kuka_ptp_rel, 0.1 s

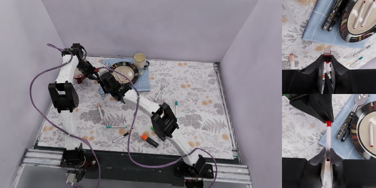R joints 54 142 128 -15 11 6, 421 227 126, 66 59 -47, 67 -74 1, 7. L joints 7 135 131 -75 20 -38, 478 283 113, 23 -32 -92, 63 -67 39, 12. Camera -132 -20 943, 53 2 -85, 7 -100 1

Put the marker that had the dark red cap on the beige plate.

R: PTP_REL {A1 0.05, A2 0.06, A3 0.02, A4 -0.22, A5 -0.18, A6 -0.06}
R: GRIP(0.0)
L: PTP_REL {A1 0.13, A2 -0.10, A3 0.06, A4 0.64, A5 -0.30, A6 -0.07}
L: GRIP(0.0)
